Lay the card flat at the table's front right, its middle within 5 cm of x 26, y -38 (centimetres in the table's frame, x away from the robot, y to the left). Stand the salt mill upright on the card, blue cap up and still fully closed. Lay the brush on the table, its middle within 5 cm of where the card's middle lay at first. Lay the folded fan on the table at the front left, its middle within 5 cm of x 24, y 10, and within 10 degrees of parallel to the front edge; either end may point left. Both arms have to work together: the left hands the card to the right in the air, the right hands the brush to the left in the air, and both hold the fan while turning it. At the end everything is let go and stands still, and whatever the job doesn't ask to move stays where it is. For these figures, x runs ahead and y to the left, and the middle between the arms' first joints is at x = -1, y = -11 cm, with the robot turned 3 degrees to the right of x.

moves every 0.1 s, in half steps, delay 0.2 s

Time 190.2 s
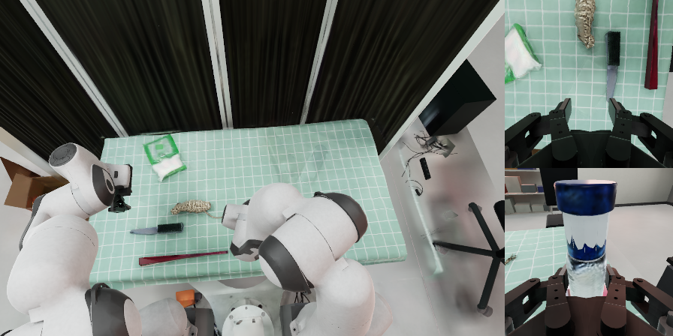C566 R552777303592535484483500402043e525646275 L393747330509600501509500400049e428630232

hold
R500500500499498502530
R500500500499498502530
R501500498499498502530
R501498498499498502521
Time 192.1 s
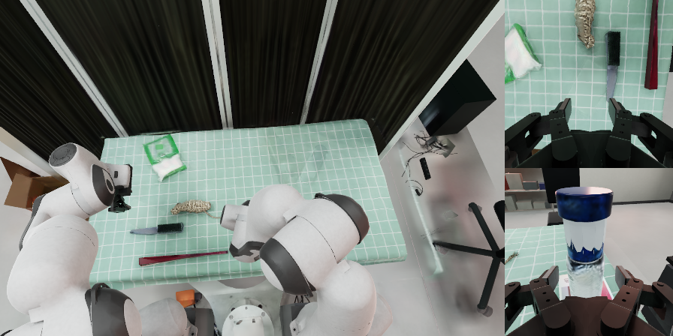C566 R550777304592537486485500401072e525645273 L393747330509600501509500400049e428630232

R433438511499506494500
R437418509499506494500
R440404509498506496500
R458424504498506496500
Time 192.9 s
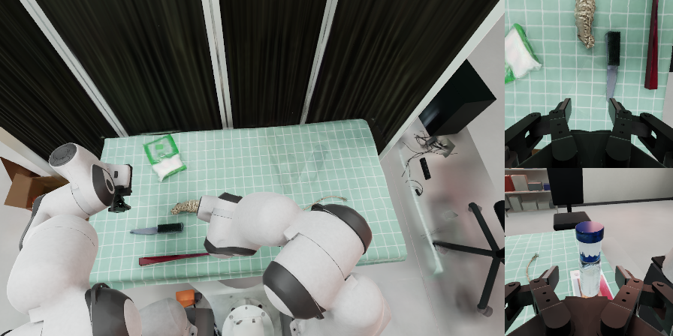C566 R534761308592538488486501401072e525641265 L393747330509600501509500400049e428630232

R499496492496508495500
R498498496496506495500
hold
R496504502
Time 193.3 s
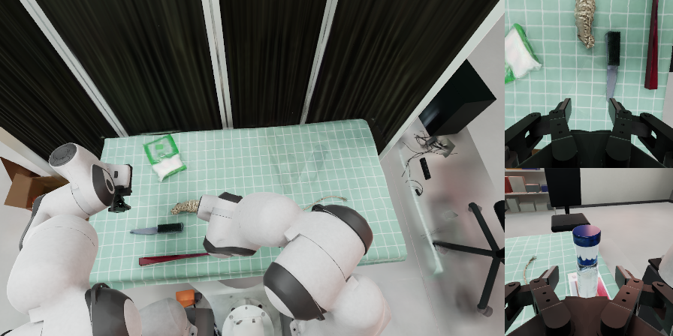C566 R534760306592537485484500401072e525641265 L393747330509600501509500400049e428630232

R498506503
R499504502
hold
hold
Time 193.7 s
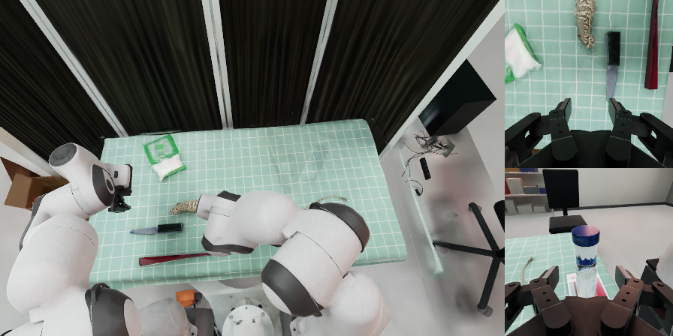C566 R534760306592535484483499401072e525641266 L393747330509600501509500400049e428630232

hold
hold
hold
hold
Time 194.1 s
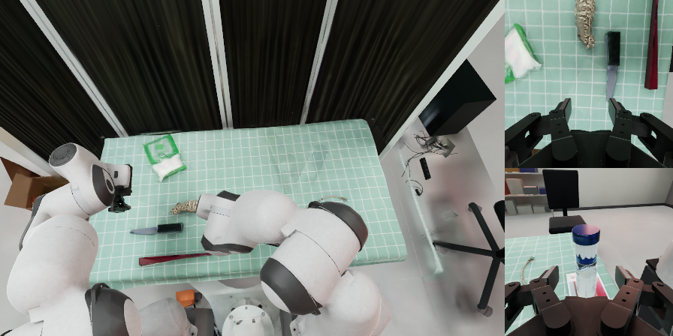C566 R533761307592535484483499401072e524642267 L393747330509600501509500400049e428630232

hold
hold
hold
hold
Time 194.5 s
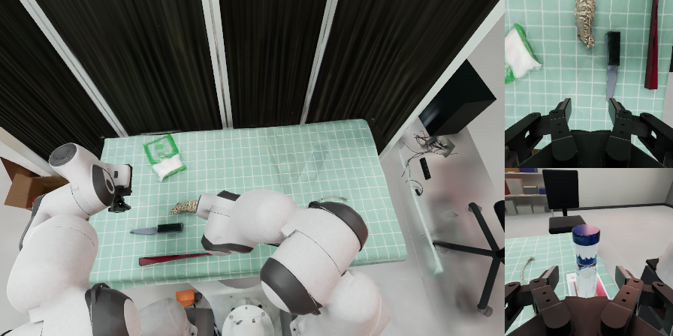C566 R533761307592535484483499402072e524642267 L393747330509600501509500400049e428630232

hold
hold
hold
hold
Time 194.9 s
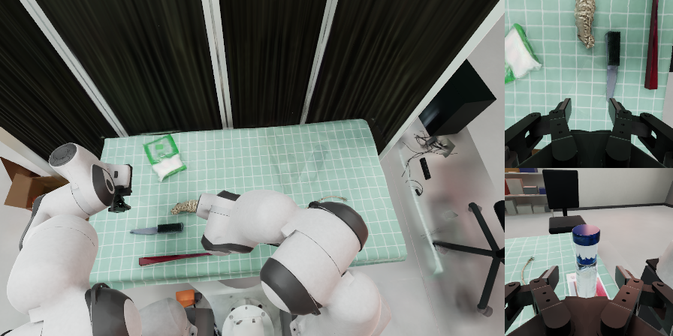C566 R533760307592535484483499402072e524642267 L393747330509600501509500400049e428630232

done
